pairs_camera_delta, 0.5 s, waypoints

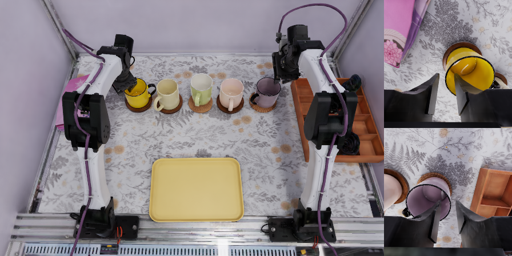R 328 -180 1077, -4 4 100, 99 -10 4, 29. L -253 -140 1081, -27 16 95, 77 -55 31, 29. Camera 954, -2 -51 -86

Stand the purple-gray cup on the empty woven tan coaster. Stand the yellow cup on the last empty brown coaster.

R: position x=+1 y=+22 z=-74 rotation rx=-2.0 ry=+0.3 rz=-0.2 grip=-1 | L: position x=-4 y=+11 z=-85 rotation rx=-0.2 ry=+0.0 rz=+0.6 grip=+1
